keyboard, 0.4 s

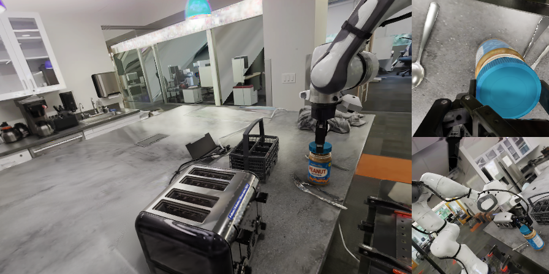R 366 360 696, -1 100 -1, -51 -1 -86, 72. Camera 502, -5 35 93, 99 14 0

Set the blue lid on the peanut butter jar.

> f11 s2 x41
